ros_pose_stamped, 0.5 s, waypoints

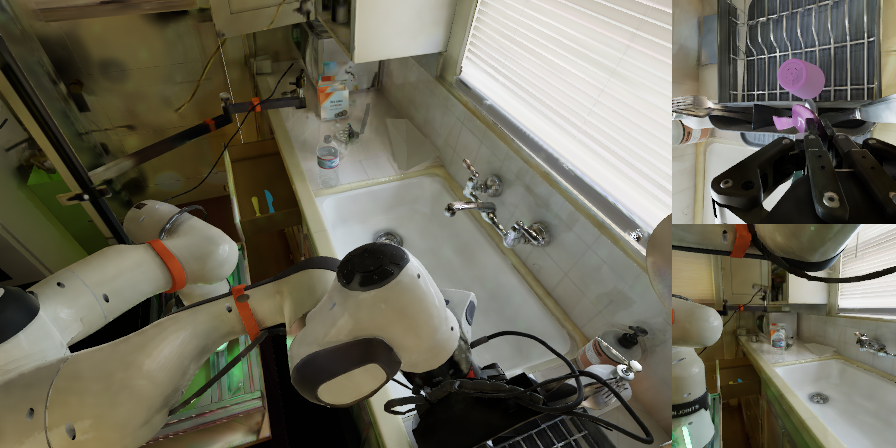R 411 -447 444, 43 -32 -84, -90 -6 -44, 4. Camera 179 -520 1008, 18 65 -74, 96 -27 0
pose: {position: {x: 0.4111, y: -0.4472, z: 0.4443}, orientation: {x: -0.673, y: 0.684, z: -0.279, w: 0.043}}
gripper: {position: 0.0044}

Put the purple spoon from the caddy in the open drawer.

pose: {position: {x: 0.3822, y: -0.4134, z: 0.5084}, orientation: {x: -0.677, y: 0.689, z: -0.258, w: 0.000}}
gripper: {position: 0.0000}
